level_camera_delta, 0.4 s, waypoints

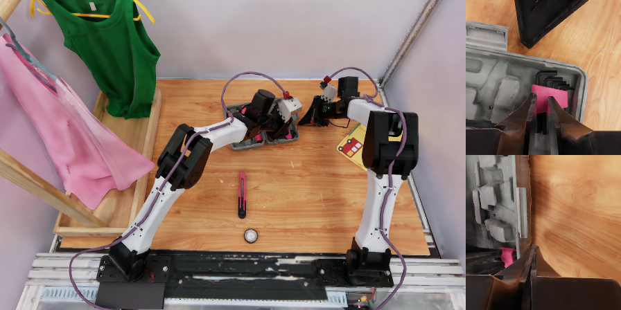R 237 824 625, -60 65 47, 77 63 13, 0. L 177 822 586, 81 50 31, 36 0 -93, 12. Camera 854, -2 86 51, 100 2 0

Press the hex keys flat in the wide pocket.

R500500500500500500500 L502501503500500500499
